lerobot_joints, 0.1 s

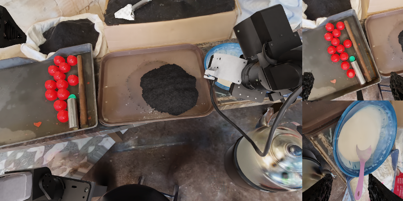R joints 32 88 69 -44 19 -53, 342 -164 146, 53 -6 -85, 83 -16 53, 45. L joints 13 77 99 -83 6 11, 276 361 316, 49 2 -87, 1 -100 -2, 94. Camera 54 2 551, 43 14 -89, 15 -99 -8
{"right_j1.pos": 32.0, "right_j2.pos": 88.4, "right_j3.pos": 68.6, "right_j4.pos": -43.5, "right_j5.pos": 19.0, "right_j6.pos": -52.8, "right_grip.pos": 48, "left_j1.pos": 13.3, "left_j2.pos": 76.6, "left_j3.pos": 99.5, "left_j4.pos": -83.4, "left_j5.pos": 5.7, "left_j6.pos": 11.5, "left_grip.pos": 100}

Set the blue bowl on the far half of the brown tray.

{"right_j1.pos": 33.3, "right_j2.pos": 90.0, "right_j3.pos": 68.4, "right_j4.pos": -41.8, "right_j5.pos": 20.9, "right_j6.pos": -55.2, "right_grip.pos": 47, "left_j1.pos": 13.3, "left_j2.pos": 76.6, "left_j3.pos": 99.5, "left_j4.pos": -83.4, "left_j5.pos": 5.7, "left_j6.pos": 11.5, "left_grip.pos": 100}
